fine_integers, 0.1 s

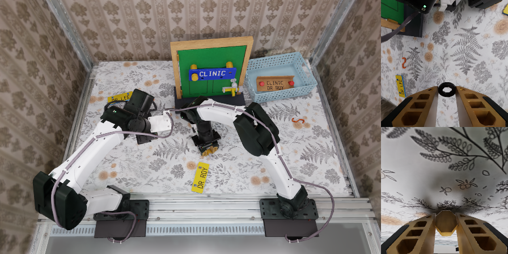R 230 -25 13, -31 -14 -94, 39 -92 1, 23. L 248 183 174, 37 -18 -91, -92 -23 -32, 23. Camera -181 22 950, 49 3 -87, 0 -100 -3
23045,-2498,1317,29600,6054,-5236,2338,24847,18348,17433,-23106,18890,-6219,2262

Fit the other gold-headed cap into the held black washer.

23462,-1339,4775,30108,5873,-3647,0,23755,18108,18211,-23423,19323,-7179,0
